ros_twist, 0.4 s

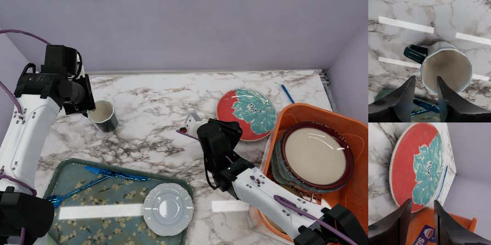R 482 -153 101, 86 -18 -47, 40 -33 86, 32. L 538 291 143, 49 11 -86, 24 -97 1, 31. Camera 159 -2 772, 45 -1 -89, -1 -100 0

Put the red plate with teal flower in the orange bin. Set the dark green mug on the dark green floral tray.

right_twist: {linear: {x: 0.011, y: -0.003, z: -0.016}, angular: {x: -0.01, y: 0.00, z: 0.00}}
right_gripper: {position: 0.032}
left_twist: {linear: {x: 0.000, y: 0.000, z: 0.000}, angular: {x: 0.00, y: 0.00, z: 0.00}}
left_gripper: {position: 0.030}
